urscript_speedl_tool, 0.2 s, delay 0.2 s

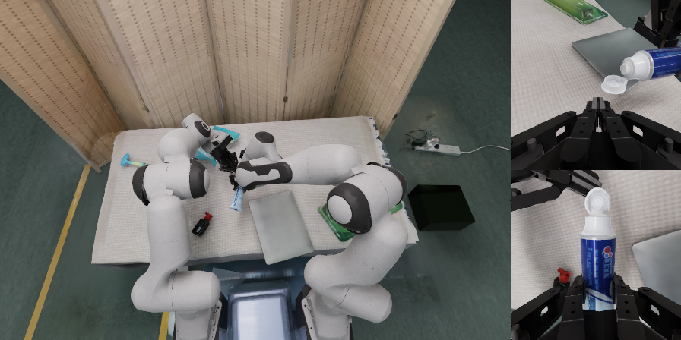R -89 1102 582, -32 94 -11, 94 31 -12, 27. L -107 1152 697, 64 61 -47, -41 -25 -88, 1. Camera 1254, -2 85 52, 100 2 0

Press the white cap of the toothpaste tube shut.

speedl(in_tool([0.000, 0.000, 0.000, 0.00, 0.00, 0.00]), a=5) # right
rq_move(255) # right
speedl(in_tool([0.057, 0.003, -0.026, 0.00, 0.00, 0.00]), a=5) # left
rq_move(254) # left
